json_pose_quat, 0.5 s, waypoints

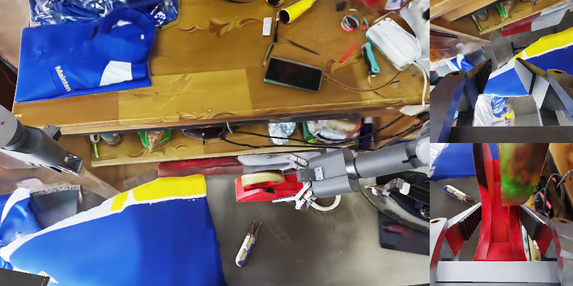R 449 -67 -39, 0 63 -77, 100 0 0, 58. L 490 391 62, 0 1 -100, -25 -97 0, 41. Camera 311 96 685, 34 -3 -94, -5 -100 1
{"right": {"position": [0.449, -0.067, -0.039], "rotation": [0.237, -0.668, -0.665, -0.238], "gripper": 0.058}, "left": {"position": [0.490, 0.391, 0.062], "rotation": [0.003, -0.992, 0.127, 0.002], "gripper": 0.041}}

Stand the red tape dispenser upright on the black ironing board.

{"right": {"position": [0.434, -0.063, -0.089], "rotation": [0.239, -0.669, -0.662, -0.236], "gripper": 0.017}, "left": {"position": [0.490, 0.390, 0.062], "rotation": [0.002, -0.992, 0.125, 0.002], "gripper": 0.042}}
